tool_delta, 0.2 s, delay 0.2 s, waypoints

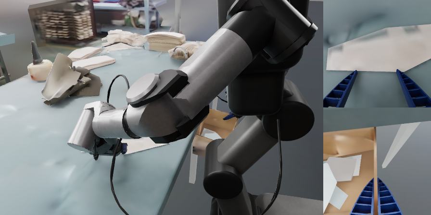R 338 690 1115, -54 76 36, 51 -5 86, 5. L -190 589 713, 2 81 59, 100 0 -4, 84. Camera 603, 0 49 87, 100 0 0

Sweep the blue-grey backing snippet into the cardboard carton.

R500500500500500500495 L520547519508499489501
